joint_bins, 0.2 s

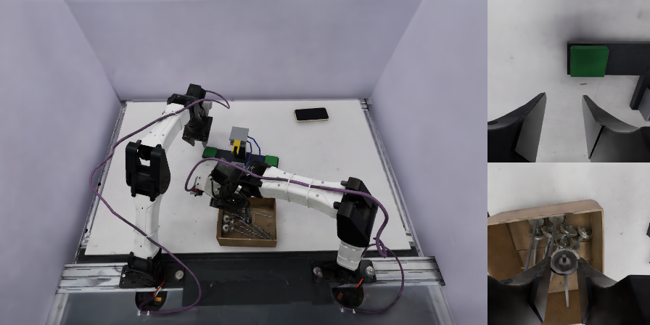R joints 62 104 87 -50 -4 -17, 187 49 117, 12 38 -92, 98 -19 6, 30. L joints -16 130 119 -63 -1 -5, 462 178 91, 29 -6 -96, -19 -98 0, 44. Camera -158 15 926, 53 -1 -85, -2 -100 0

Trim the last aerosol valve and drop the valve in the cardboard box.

126 134 128 125 121 119 0 128 128 129 128 128 128 122
